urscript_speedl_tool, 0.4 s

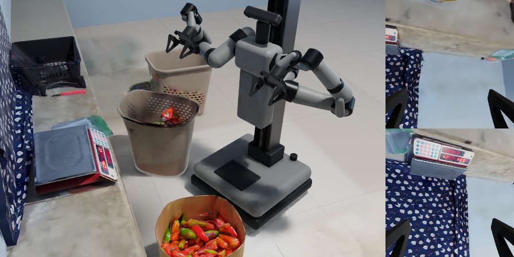R -80 741 1673, -57 61 -55, 69 -1 -73, 89. L 253 759 1307, -58 64 -51, 65 -1 -76, 89. Base. Camera 1594, 0 56 83, 100 0 0

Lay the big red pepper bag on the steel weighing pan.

speedl(in_tool([0.000, 0.000, 0.000, 0.00, 0.00, 0.00]), a=5) # right
rq_move(2) # right
speedl(in_tool([0.000, 0.000, 0.000, 0.00, 0.00, 0.00]), a=5) # left
rq_move(3) # left
set_base([0.048, -0.008, 0.050])
